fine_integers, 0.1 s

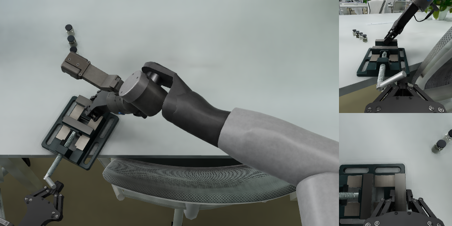R 499 192 46, 26 56 -78, 91 -42 0, 21. L 302 243 47, 90 -44 -6, -44 -90 1, 0. Camera 146 -6 867, 38 1 -93, 3 -100 0
49893,19222,4619,-22559,-14313,-7817,2066,30158,24307,4698,20337,-4646,19050,0

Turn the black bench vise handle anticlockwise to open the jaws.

49893,19222,4619,-22546,-14317,-7803,1420,31259,26708,7261,20254,-4705,19209,0
